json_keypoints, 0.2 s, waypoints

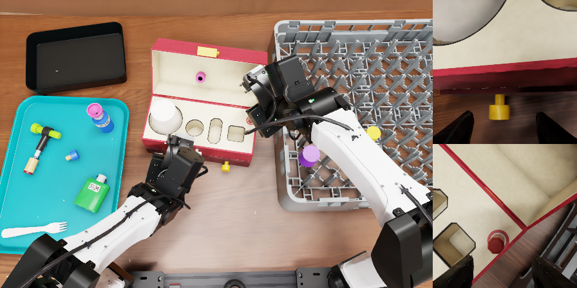R 369 -76 155, 38 27 -88, 58 -81 0, 40. L 289 136 60, 65 9 -75, -17 -95 -26, 45. Camera 32 36 907, 33 -1 -94, -2 -100 1
{"right": {"points": [322.9, -108.0, 261.3, 351.2, -51.0, 155.2, 386.2, -100.0, 155.3]}, "left": {"points": [210.8, 125.5, 150.6, 283.8, 105.4, 52.0, 294.9, 166.8, 68.9]}}

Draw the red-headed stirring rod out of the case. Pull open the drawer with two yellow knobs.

{"right": {"points": [323.6, -107.2, 263.9, 352.7, -49.6, 158.4, 387.6, -98.4, 158.5]}, "left": {"points": [208.6, 128.1, 147.0, 280.7, 109.7, 47.5, 291.8, 170.4, 65.1]}}
